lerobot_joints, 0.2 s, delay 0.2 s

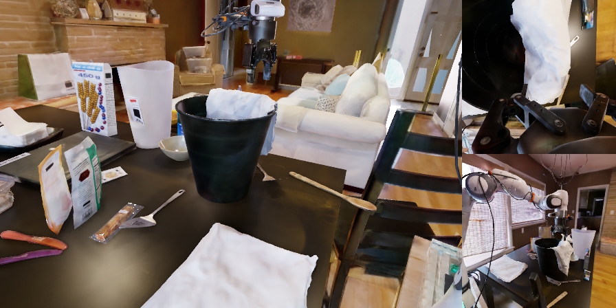R joints -12 17 -12 -91 3 107 155, 598 -241 331, -1 0 -100, 3 -100 0, 88. Camera 156 492 471, 53 -74 -41, -80 -60 4
{"j1.pos": -11.6, "j2.pos": 16.6, "j3.pos": -11.7, "j4.pos": -91.4, "j5.pos": 2.9, "j6.pos": 107.0, "j7.pos": 154.8, "grip.pos": 100}

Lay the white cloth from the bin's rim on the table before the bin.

{"j1.pos": -12.0, "j2.pos": 18.7, "j3.pos": -11.8, "j4.pos": -90.8, "j5.pos": 3.6, "j6.pos": 109.1, "j7.pos": 154.1, "grip.pos": 87}
